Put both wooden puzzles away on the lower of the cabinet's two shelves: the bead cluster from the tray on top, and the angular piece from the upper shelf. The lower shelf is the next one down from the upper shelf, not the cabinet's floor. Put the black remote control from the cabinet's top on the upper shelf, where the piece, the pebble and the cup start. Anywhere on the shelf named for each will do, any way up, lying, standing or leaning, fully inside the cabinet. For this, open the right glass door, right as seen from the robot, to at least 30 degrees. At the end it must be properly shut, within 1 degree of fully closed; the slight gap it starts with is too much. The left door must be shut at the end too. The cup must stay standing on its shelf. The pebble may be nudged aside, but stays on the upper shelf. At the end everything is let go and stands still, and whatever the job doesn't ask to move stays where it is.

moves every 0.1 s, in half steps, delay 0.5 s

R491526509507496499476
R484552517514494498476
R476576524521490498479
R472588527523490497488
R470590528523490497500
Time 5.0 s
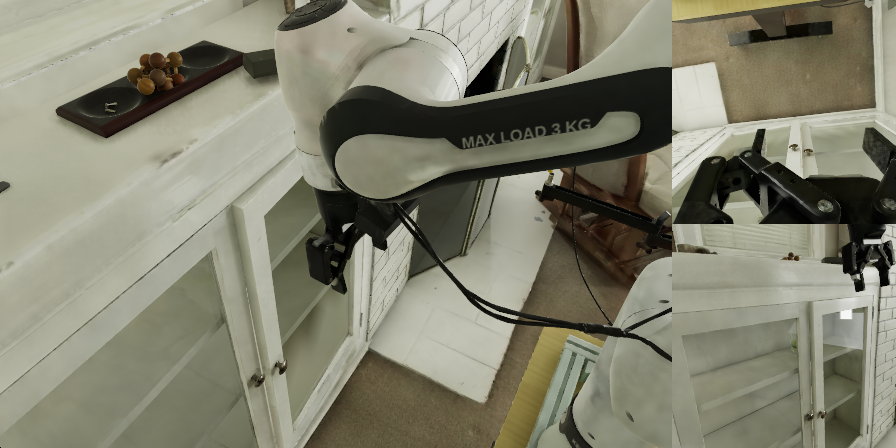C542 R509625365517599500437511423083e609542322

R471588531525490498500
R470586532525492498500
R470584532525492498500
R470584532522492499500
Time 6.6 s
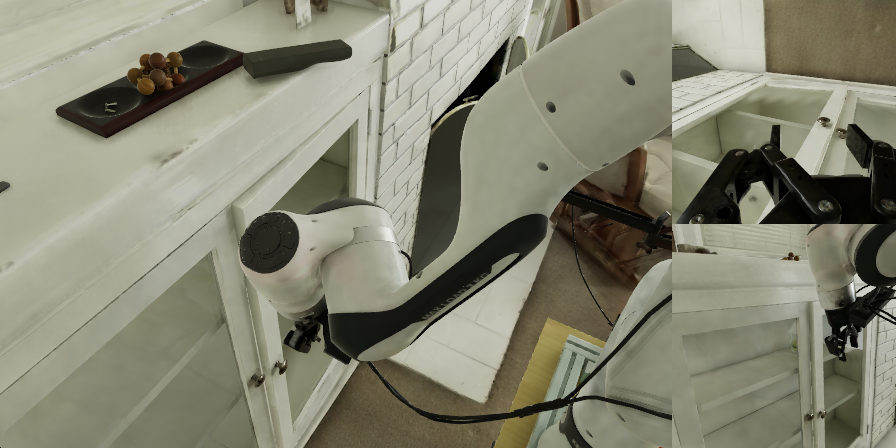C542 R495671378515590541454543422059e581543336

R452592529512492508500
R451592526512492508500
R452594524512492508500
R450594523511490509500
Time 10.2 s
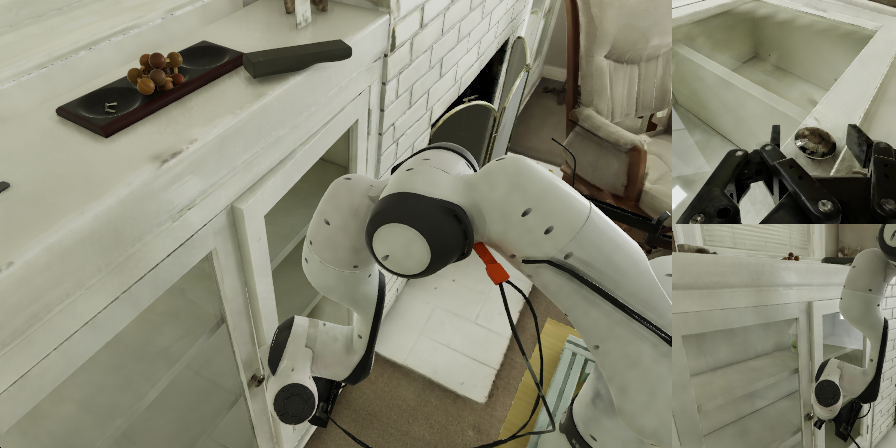C542 R471753408486574566465558427059e529600371

hold
hold
hold
hold
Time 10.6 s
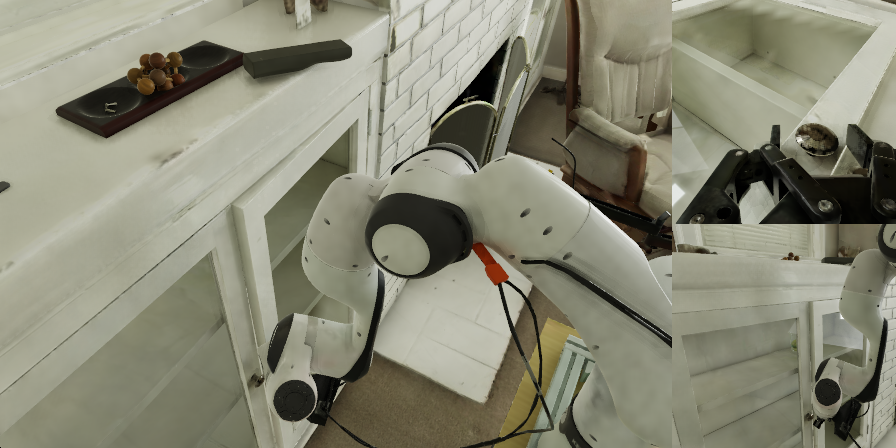C542 R470753409485574565465558426059e529600371

R497498501502500501460
R497496503502500501460
R497498503502500501460
R497498503502500501460
R499498502500500500461
R499498502502500501462
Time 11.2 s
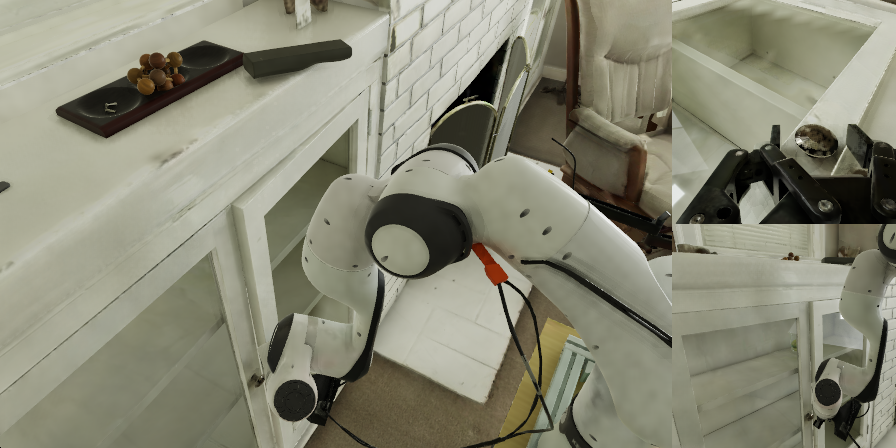C542 R470753409485574565465558426058e529600371

R499498502502500501462
R499498502502500501462
R519498491502494501490
R541498481502488501490
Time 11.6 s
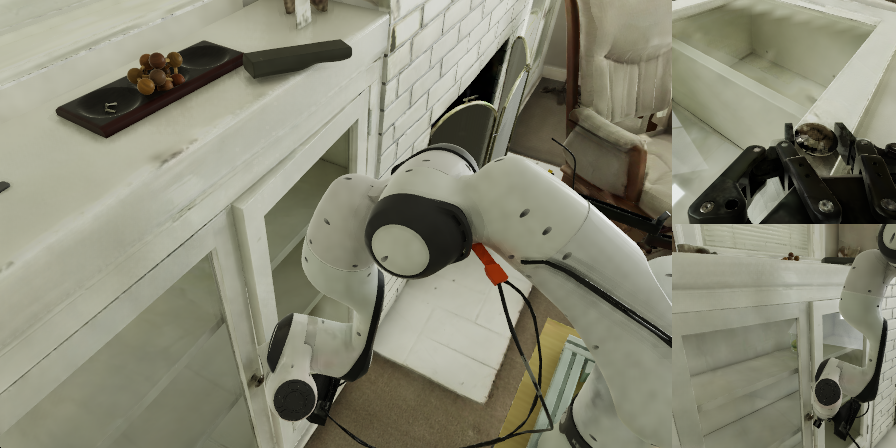C542 R470753409484574565465557426038e529600371

R563498472501484498490
R585498464500482496490
R597498461501480494490
R601498460501480494490
R604498464501480494490
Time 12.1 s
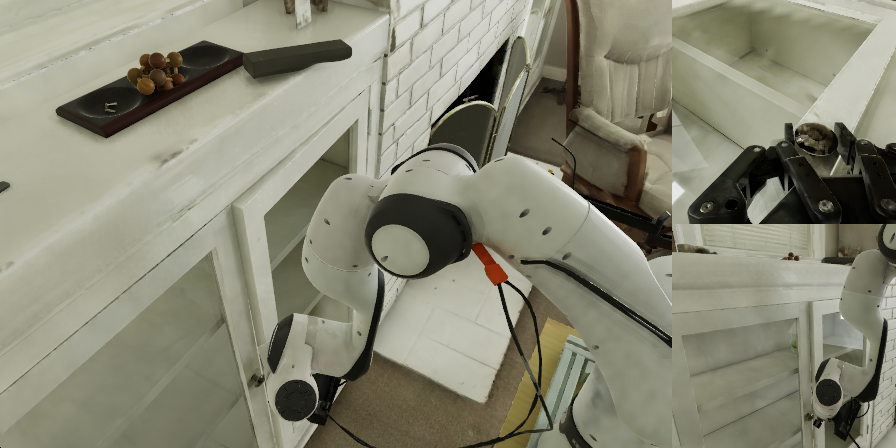C542 R469753409483574565465557426038e529600371

R603498466501480494490
R581498475501486494490
R578498478501486494490
R572498482501488494490
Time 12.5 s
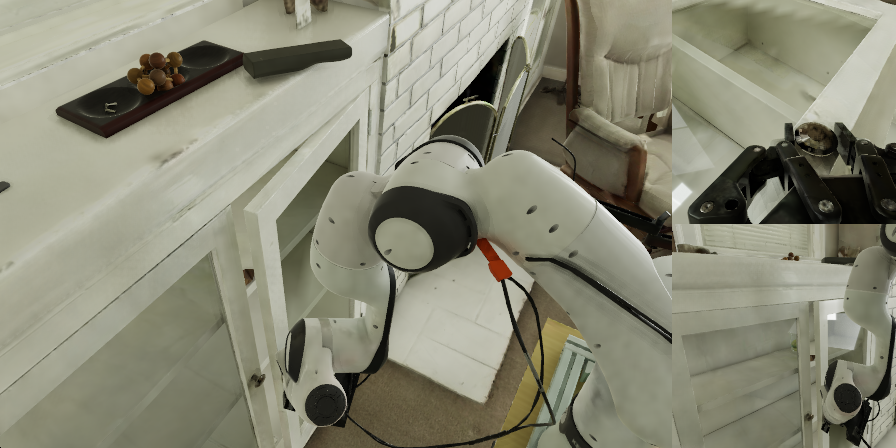C542 R477753405476573563471557423038e530597371

R571498484501488494490
R559498487501492494490
R553498489502492496490
R550498492502494496490
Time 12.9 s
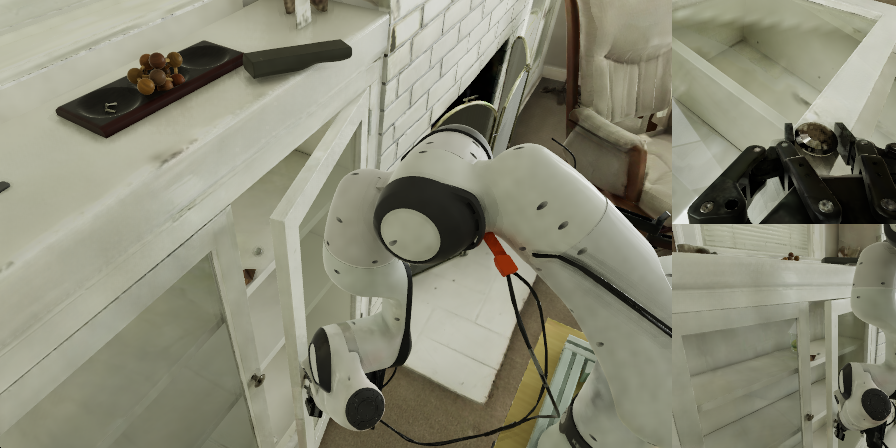C542 R487753401470574561479557421038e531593370

R548498491502494496490
R545498492502494496490
R545498494502494496490
R545498494502496496490
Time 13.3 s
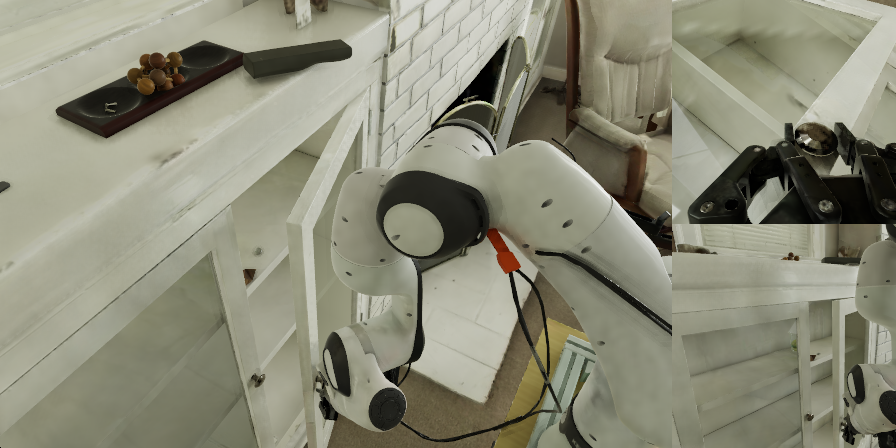C542 R493753399467574559483557419038e532591371

R545498494502496496490
R537500495
R532500497
R528500497
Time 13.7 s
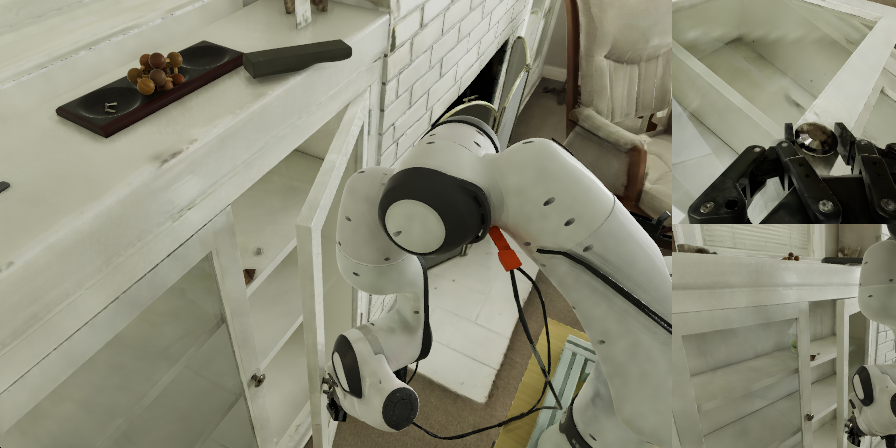C542 R497753399465574558486557419038e533591371

R525500498
R525500498
R525500498
R525500498
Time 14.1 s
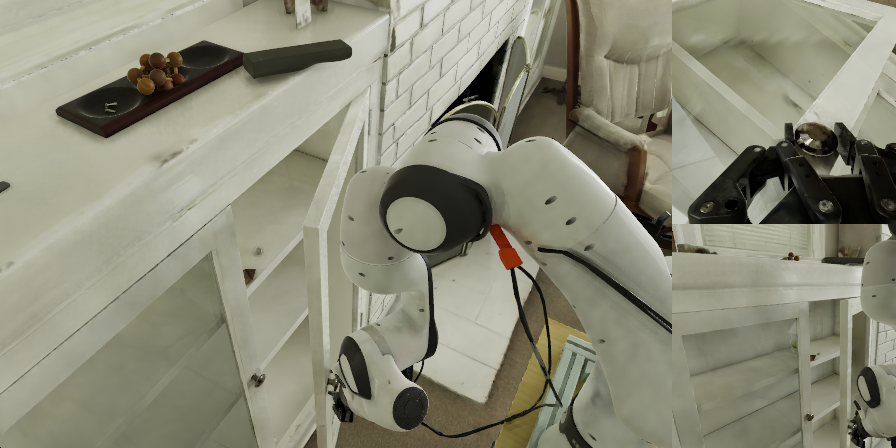C542 R499753398464574557488557419038e533590371

R525500498
R525500498
R525500498
R525500498
R525500498
R525500498
R525500498
R525500498502500496540
R525500498502500496540
R525500498502500496540
R522498499502500496538
R513494501503500499530
R505492502503500499521
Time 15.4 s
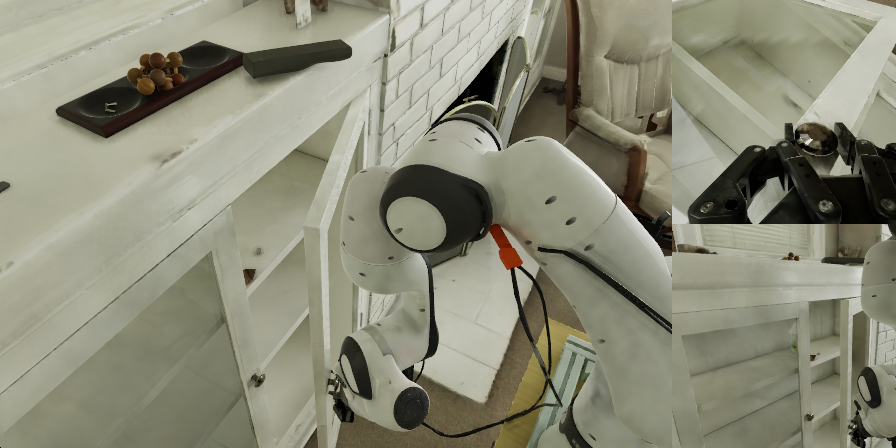C542 R499753398464574557488557419038e533590372

R499492502502498501513
R496492500
R496492500
R496492498
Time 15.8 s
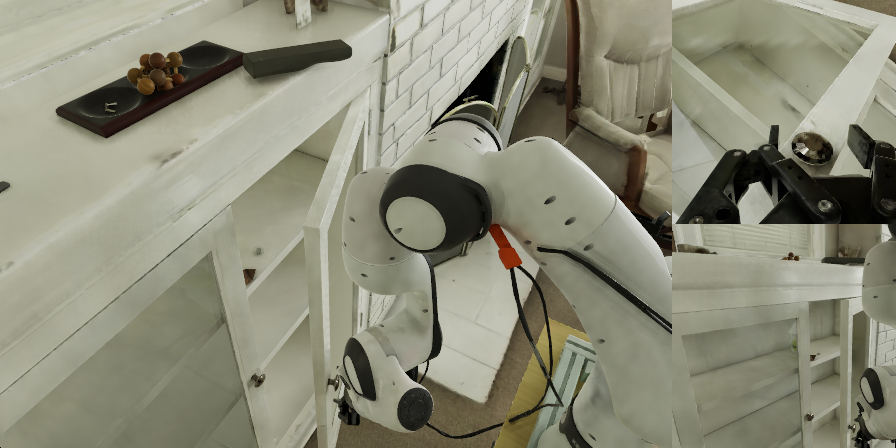C542 R502754398465575557489557418066e534590372

R496494498
R496494498
R498494499
hold
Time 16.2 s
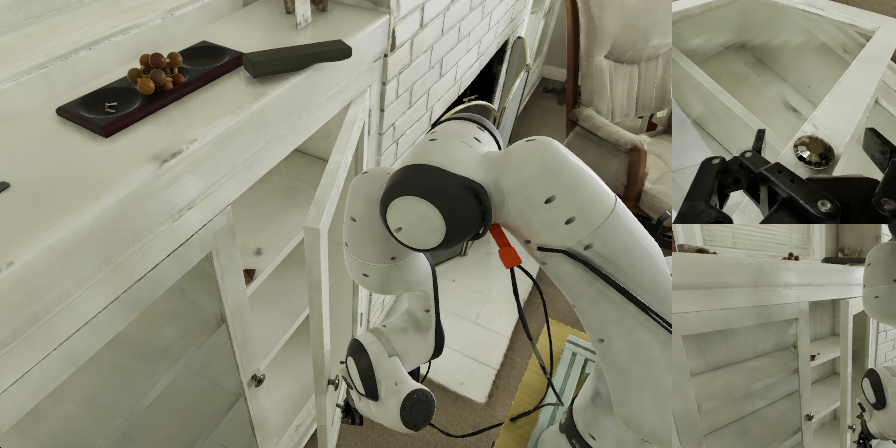C542 R503754398465574557489557419083e534590372

hold
hold
hold
R511464476500504500500
R519426454502508501500
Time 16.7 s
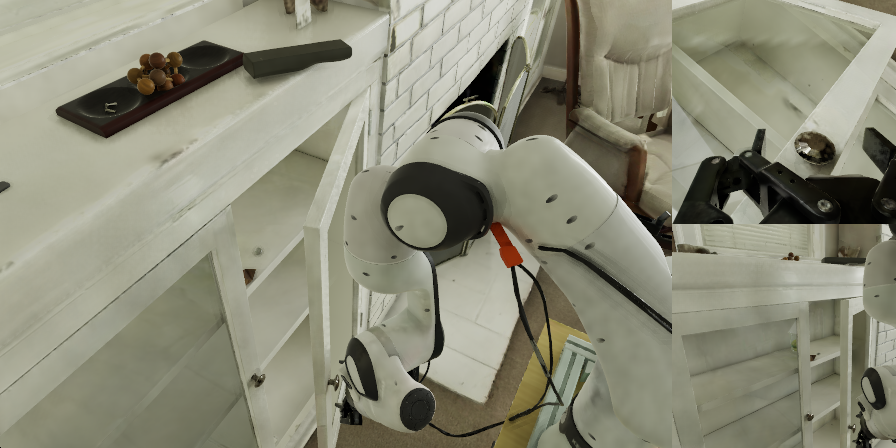C542 R502753398465574557489557419083e534590372

R518384442502518501500
R512354440504524502500
R499338445505526504500
R490332449506528507500
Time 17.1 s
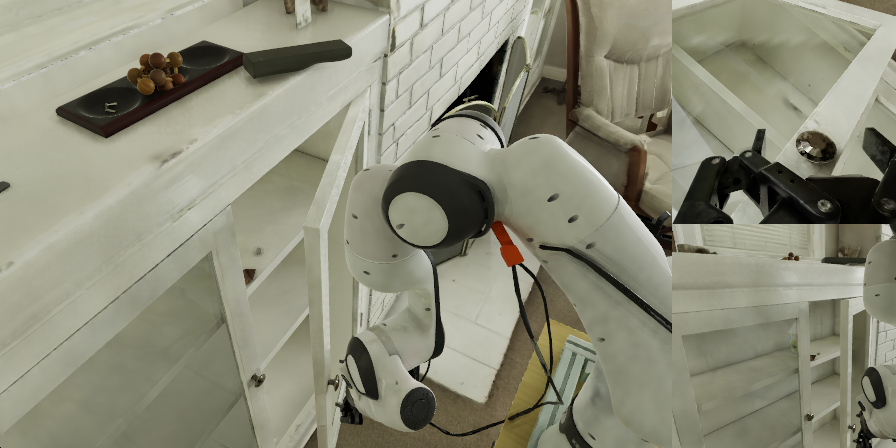C542 R502752398465574557489557419083e535588372

R484334453504526506500
R479336453501524507500
R472340456499520506500
R467342456497518507500
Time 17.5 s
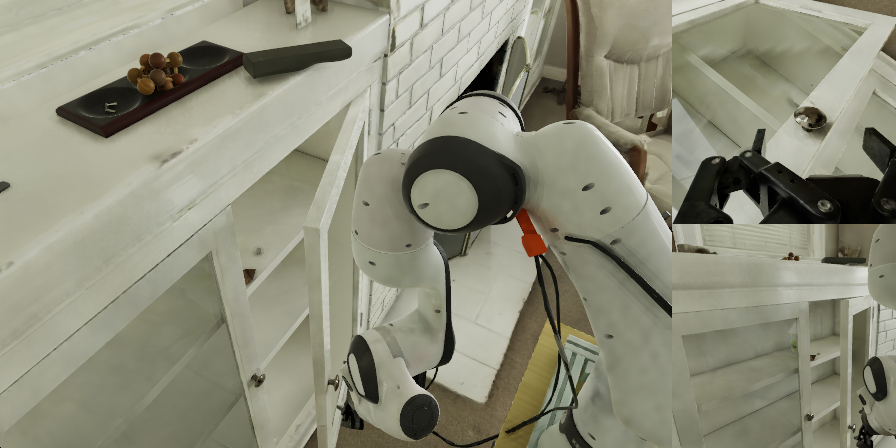C542 R504740390469574560482557420083e539578367

R462342458497514507500
R457344459496510509500
R452344461494506508500
R449346462493504510500
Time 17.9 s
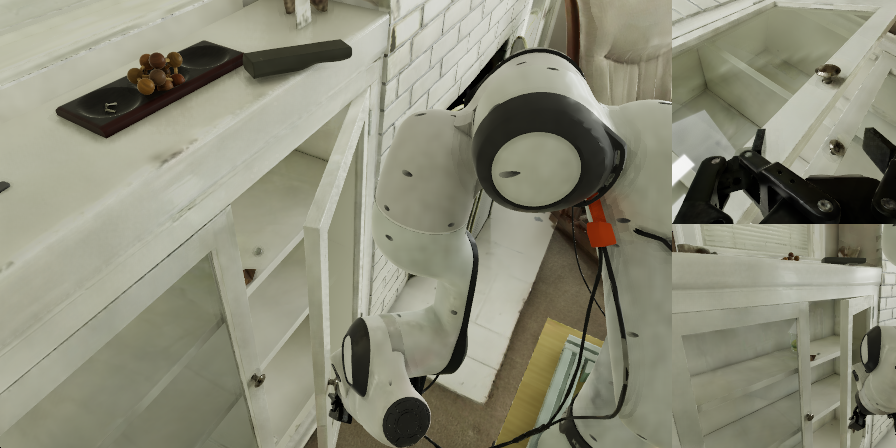C542 R501717384475571566470560425083e550560356

R446346464491502509500
R443348465491502509500
R437350469489502510500
R428352474487502509500
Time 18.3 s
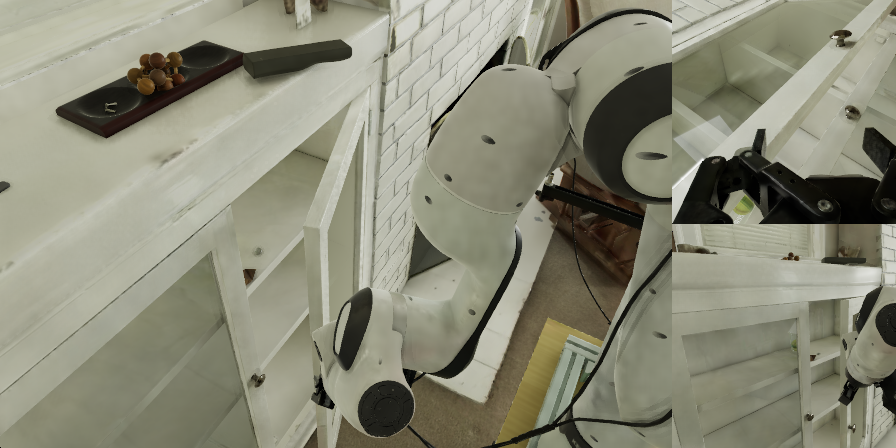C542 R495695380479570568464559428083e566548345

R419356485482502510500
R409360496481504509500
R410376514477508507500
R412394528473510505500
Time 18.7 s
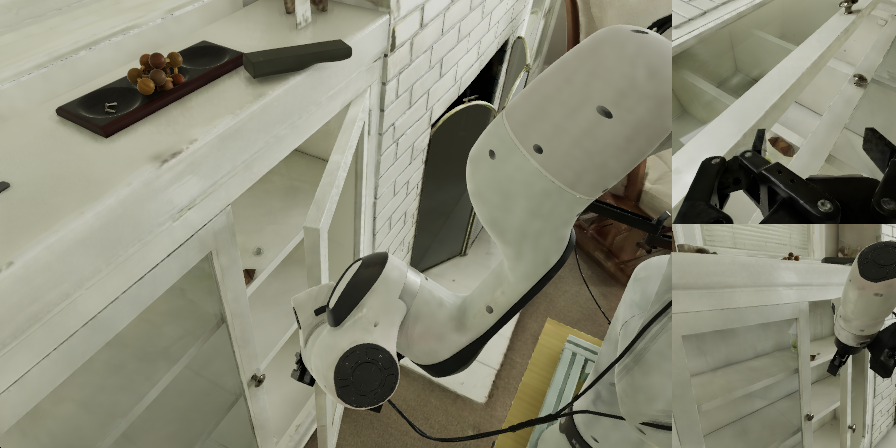C542 R489673378479570568460558428083e582542336

R425418540469514506500
R434438549467514505500
R447458559462516507500
R457474566458518510500
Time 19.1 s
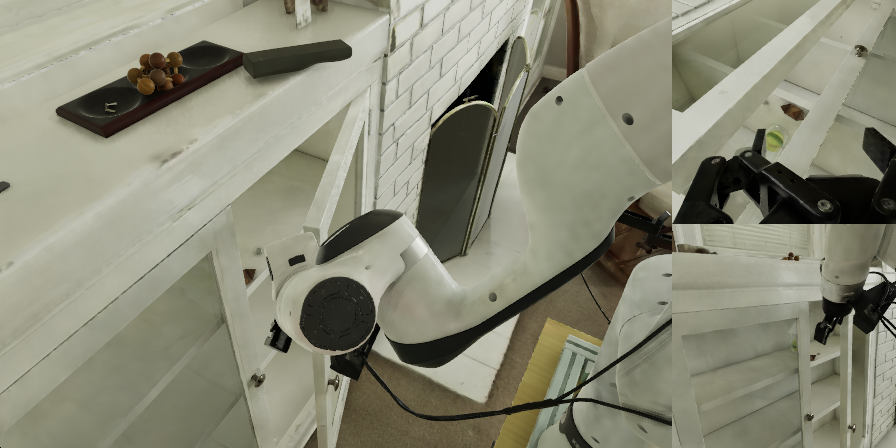C542 R480652378479573565457552426083e593541330

R470490572455516512500
R476498577453516516500
R487504577456514520500
R493506578460512521500
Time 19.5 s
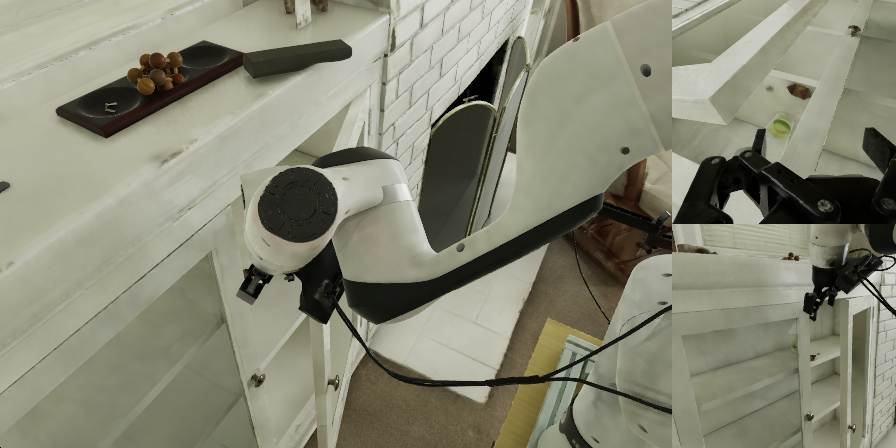C542 R474639386480581556451541423083e594541332

R501506575468510518500
R508506574473508516500
R511504549483506512500
R510500526489504510500
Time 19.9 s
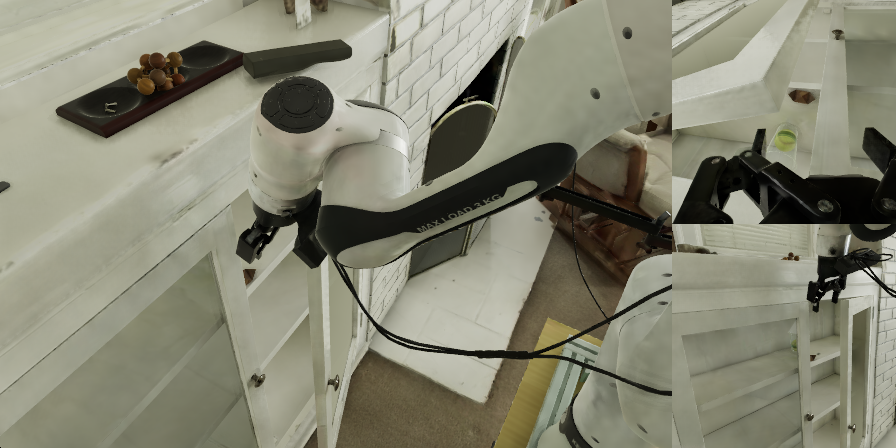C542 R475637397481590539442522421083e594541335

R514500504494502508500
R521498492495502506500
R537494491495502506500
R552490491496502505500
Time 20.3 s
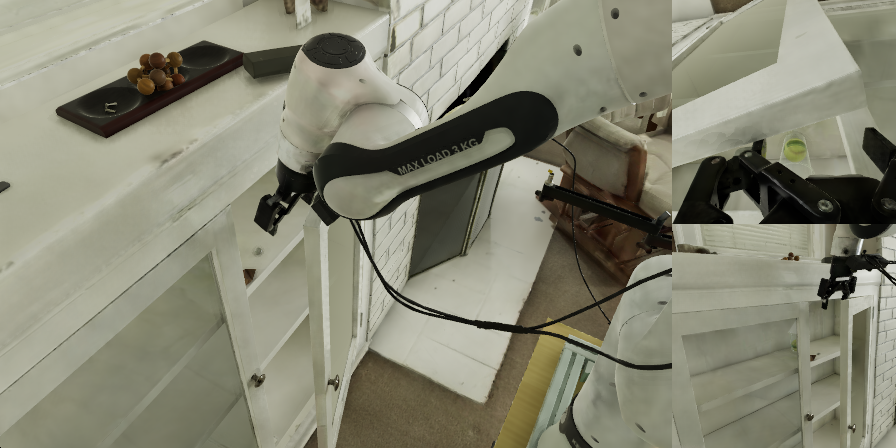C542 R481638408478594525437506422083e594541338

R569490494496502505500
R582490493496502505500
R562490493496502505500
R568490496495502502500
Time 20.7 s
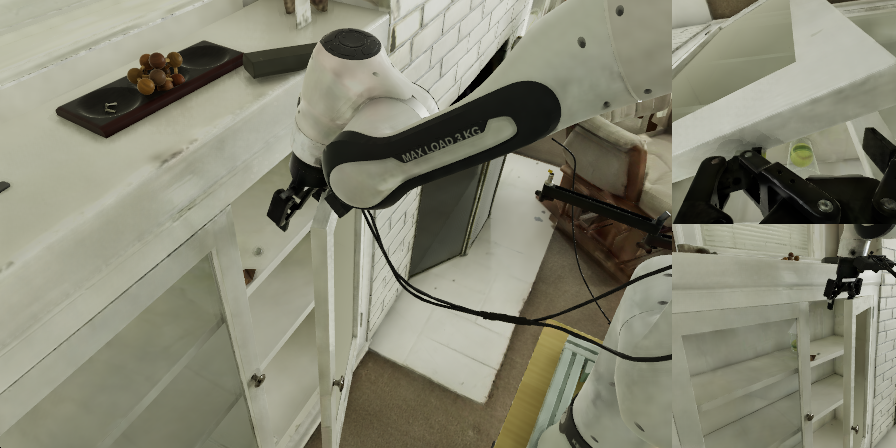C542 R485639410478595522437503422083e596541338

R572488497495502502500
R582488502493502501500
R592488506493502501500
R594488510495502502500
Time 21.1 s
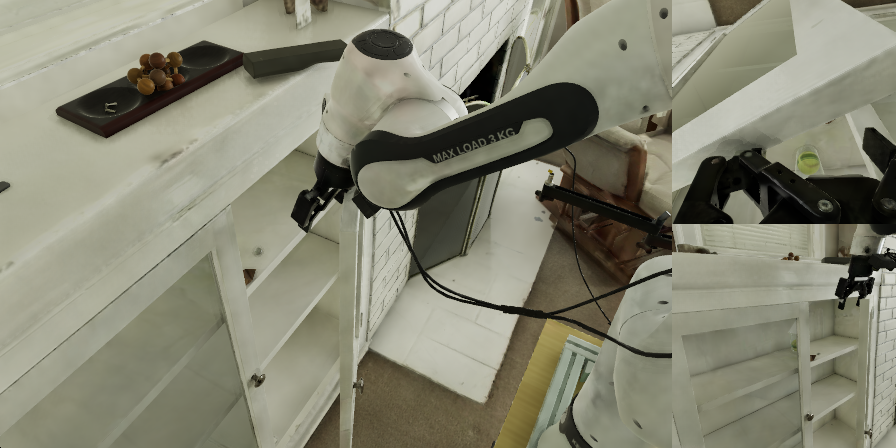C542 R495639409478595522437503422083e604541334

R595488514495502502500
R591488517496502500500
R591488522
R589488527496500500500
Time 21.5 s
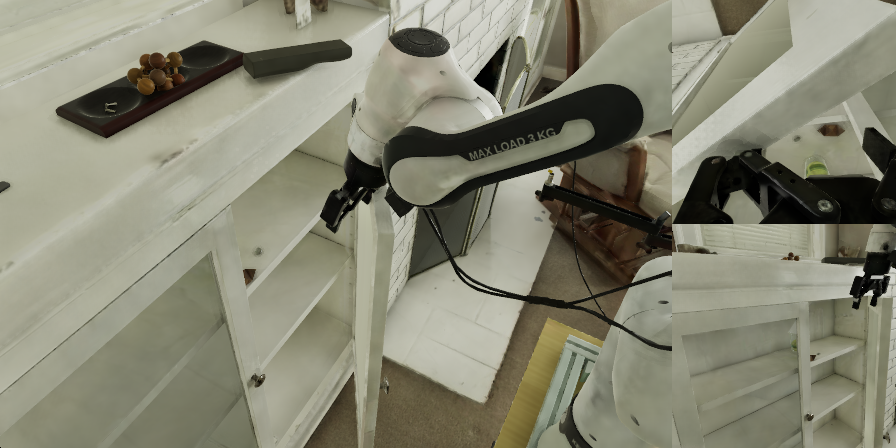C542 R507639409479596520437503422083e612542330

R587486531
R585486536497502501500
R583486540498502499500
R556488532
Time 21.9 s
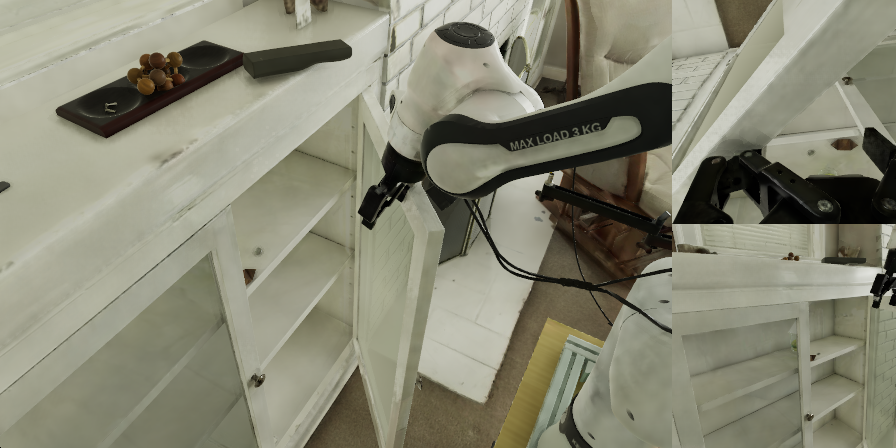C542 R522640411480596518437501423083e621544325

R549488533
R541488532497502501500
R542488534
R529488528
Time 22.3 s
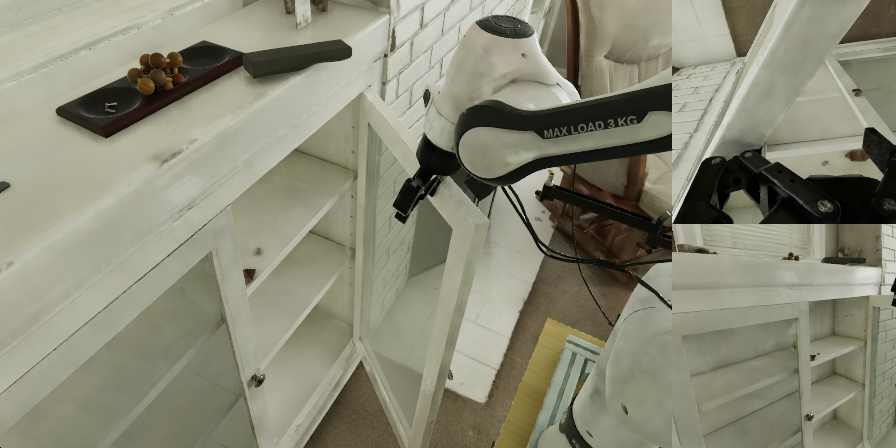C542 R535639415481597517437501422083e627547321

R524486529498502499500
R522486530
R522484530
R519484531
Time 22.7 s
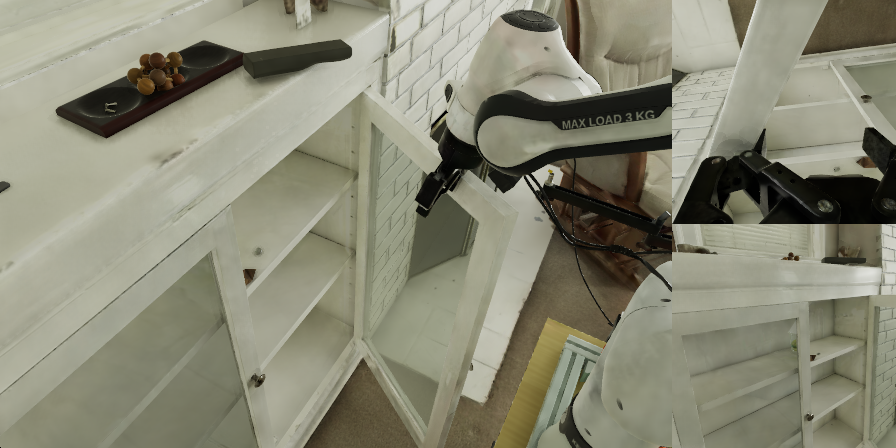C542 R544640418482597516437501423083e629548318

R519484531
R516484532
R516484532
R515484531
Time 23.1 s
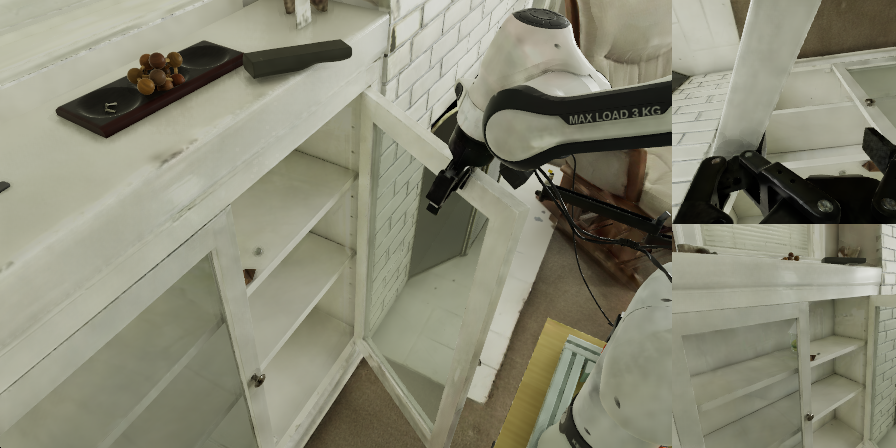C542 R548640420483597516437501422083e630549318

R512484527
R506484525
R503484523
R501484522
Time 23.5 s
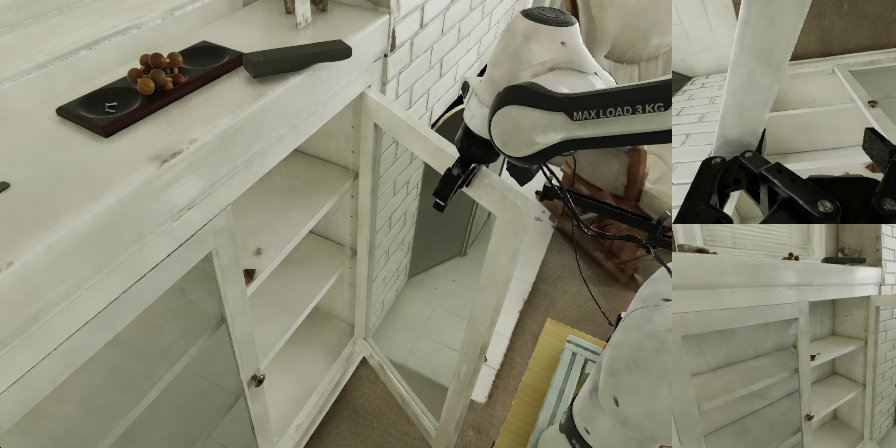C542 R551640422483597515437501422083e630549317

R501484522
R501484522
R500486520
R496490514
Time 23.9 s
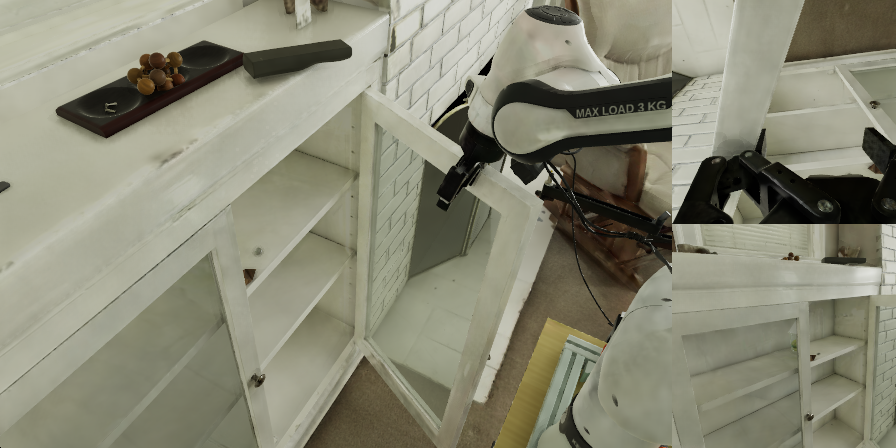C542 R553640423483597515437501422083e630549317

R494496508
R492502503
R493504501
R496504498
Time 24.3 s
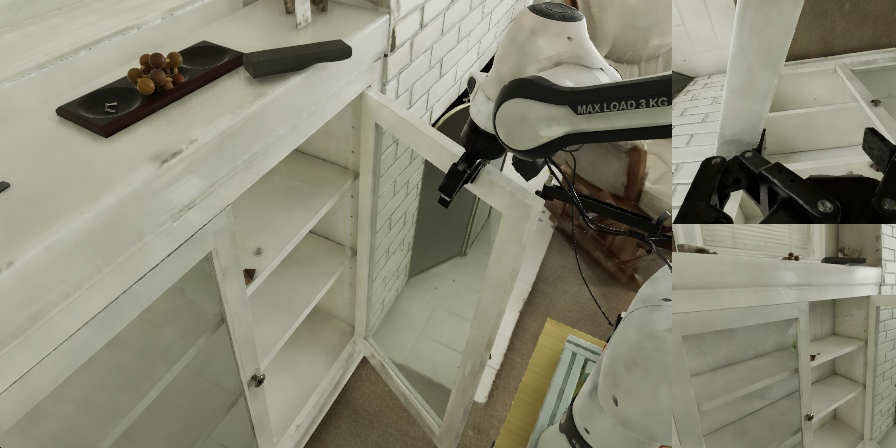C542 R553639424482597516436501423083e630549318

hold
hold
hold
hold
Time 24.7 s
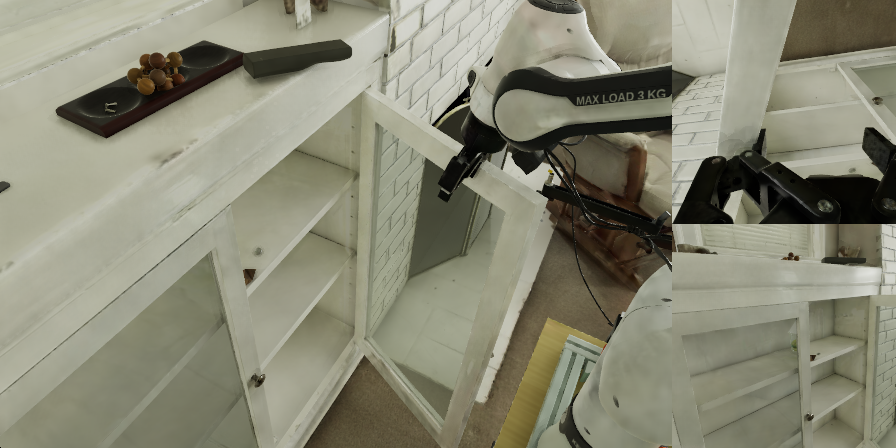C542 R553638426483597515436501423083e630548319

R461468493503500503500
R425438490506498505500
R394410487507498508500
R379396482507498510500
R377392481507498510500
R379392485507498510500
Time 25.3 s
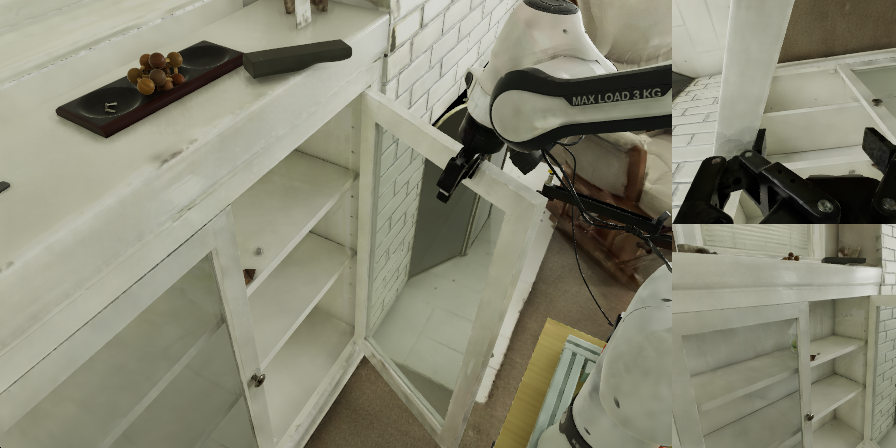C542 R553638426483597515437501423083e629548320

R381396490506498511500
R380398494506500511500
R378400497504500511500
R376402498504500511500
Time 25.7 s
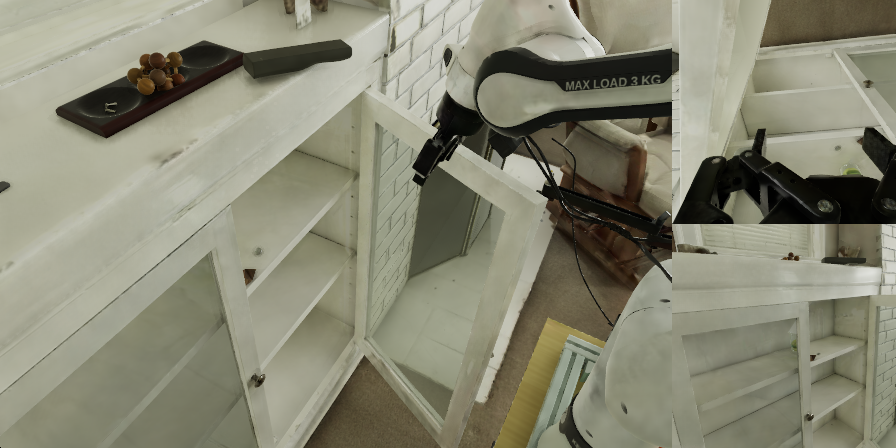C542 R539626425479596520439503421083e629547321

R373404499504498511500
R369406502504498511500
R367408503502498510500
R363410506502498510500
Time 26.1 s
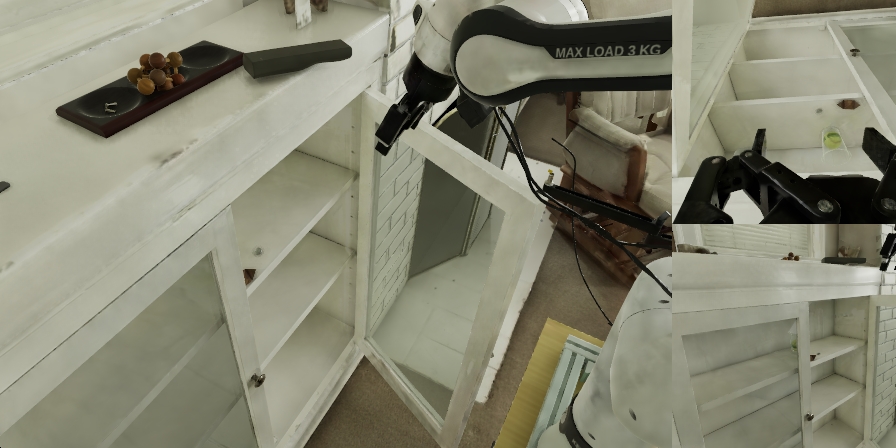C542 R522609423472593525441504419083e626546324

R371420509502498510500
R377430510501498507500
R389444511499500506500
R397452510499500506500
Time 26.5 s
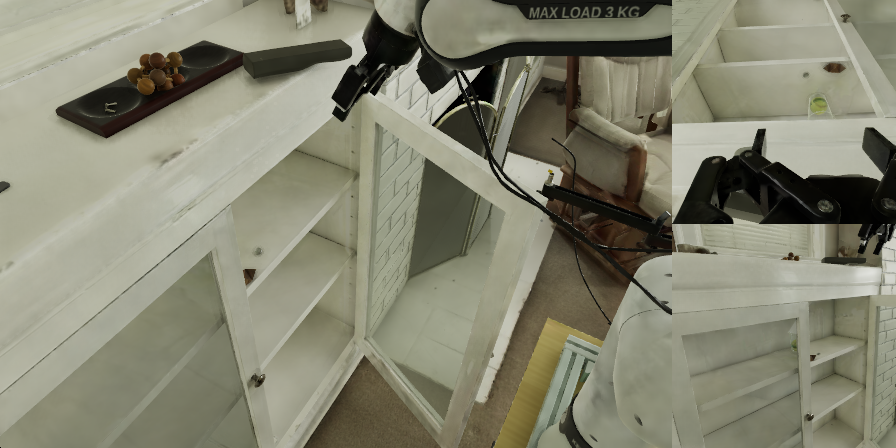C542 R505593423465589529443504418083e619544328

R398458511499500508500
R400462512499498508500
R398466513499498508500
R397468515497498507500
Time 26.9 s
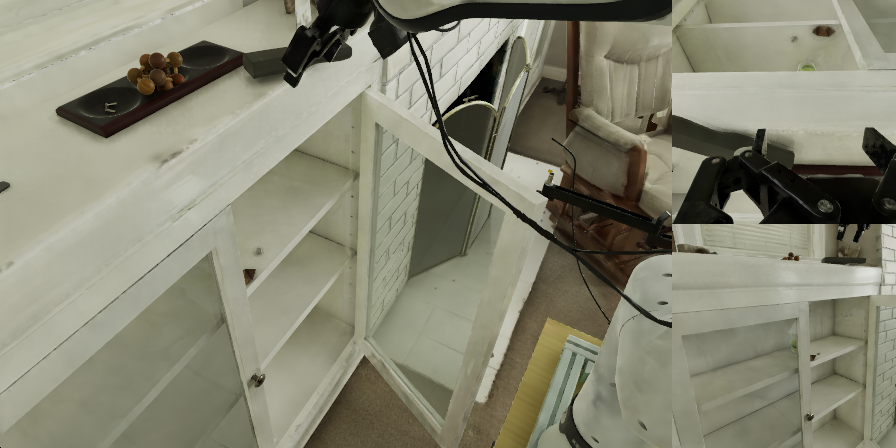C542 R487580424460586531445504417083e609541333

R421480510498500505500
R424486512
R431490512496500505500
R431490511496500505500
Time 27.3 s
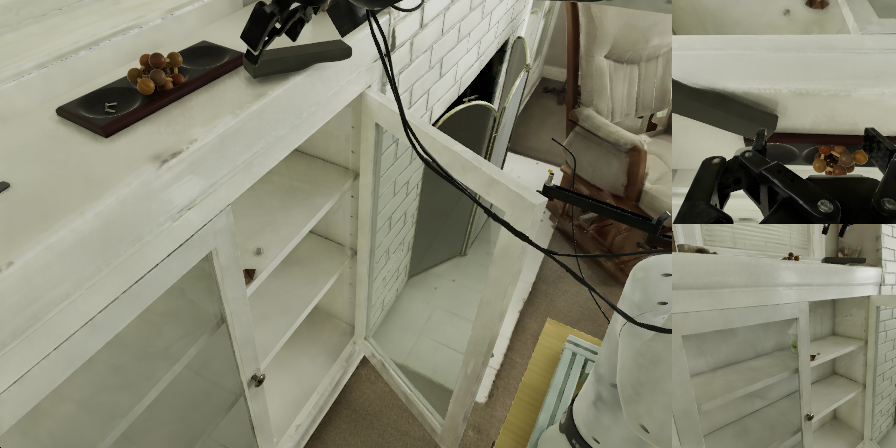C542 R475573425457584532446504416083e600541338

R448494507496500505500
R453498507494500504500
R458502505494500504500
R461502504495500502500
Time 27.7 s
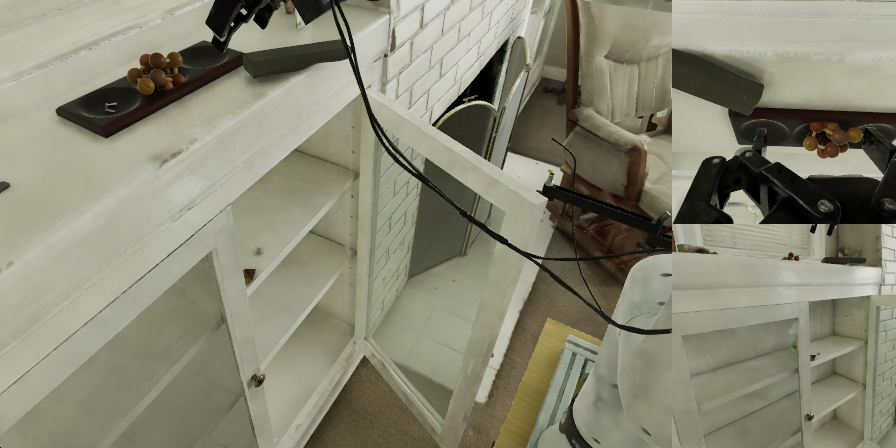C542 R464570427454583532447504415083e592541341

R463502503
R464502501
R466502502495500502500
R468504503494500504500
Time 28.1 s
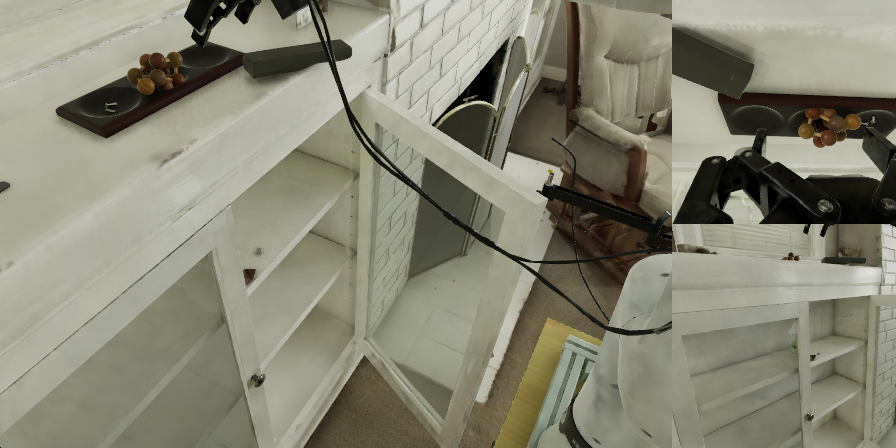C542 R457569429453582532447503415083e586542344

R470504504494500504500
R475504502494500504500
R482504501
R485502500
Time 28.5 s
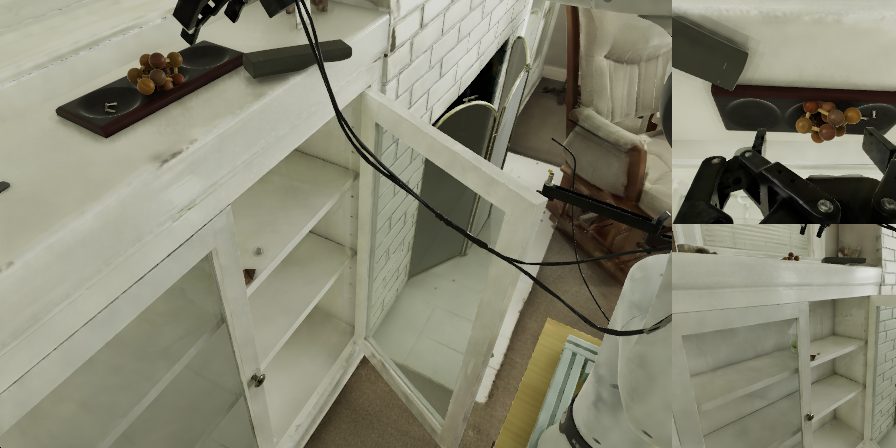C542 R454569430453582532447503415083e583543345

R489502500
R490502498
R490504498
R492504499
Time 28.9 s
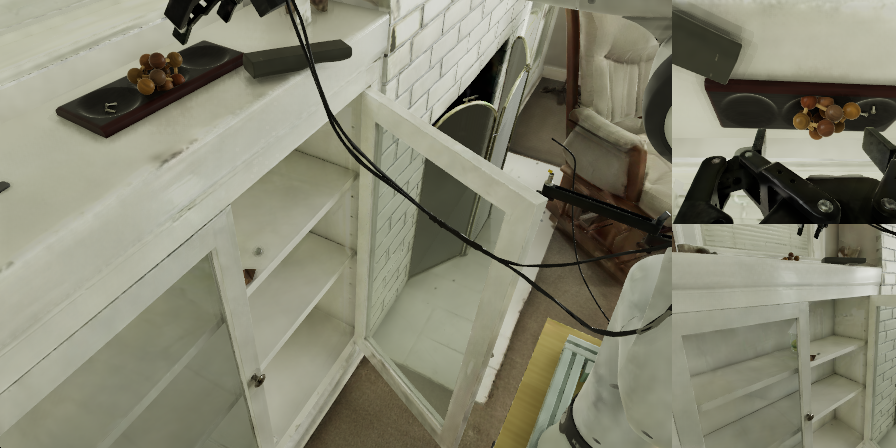C542 R451569430452582532447502415083e580544346

R495504502
hold
hold
hold
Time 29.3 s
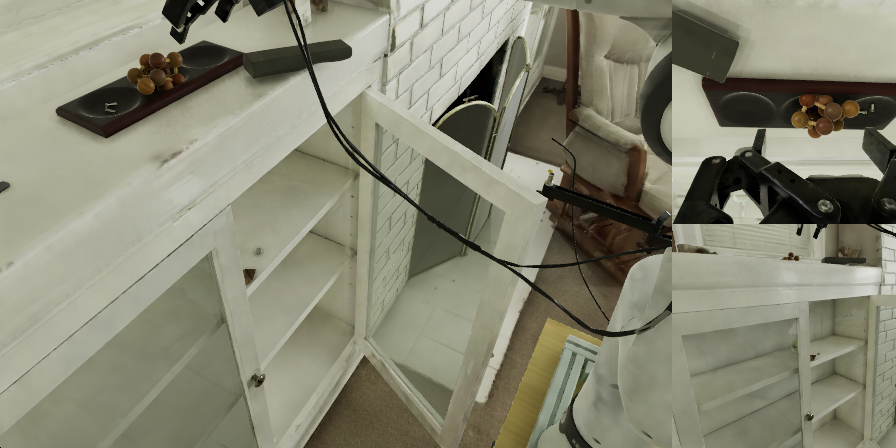C542 R450569430452582531447501415083e580544346

hold
hold
hold
hold
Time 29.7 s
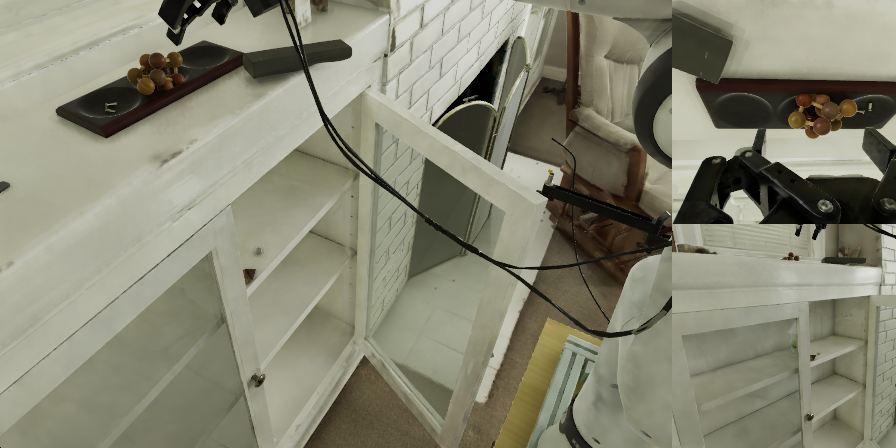C542 R449569430451582530447500415083e579544347

R496502505487500505500
R488502512474502510500
R479506521466502513500
R473510531462504516500
R458522534462504516500
R448534533460504515500
